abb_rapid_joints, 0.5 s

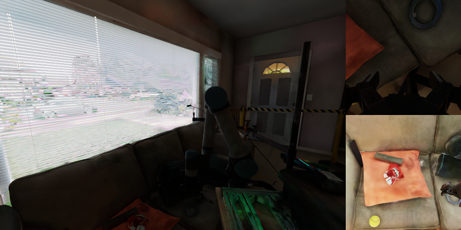R joints -151 -66 152 -175 -82 61, 181 292 233, -7 11 -99, -54 -84 -5, 85. Camera -258 950 905, 65 -74 -17, -75 -66 -1
MoveAbsJ [-150.8,-65.5,151.5,-175.2,-82.4,61.5], vmax, fine, tool0;
g_MoveTo 84.9;

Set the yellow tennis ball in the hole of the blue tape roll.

MoveAbsJ [-142.8,-58.5,139.5,-170.6,-85.6,64.8], vmax, fine, tool0;
g_MoveTo 85.0;
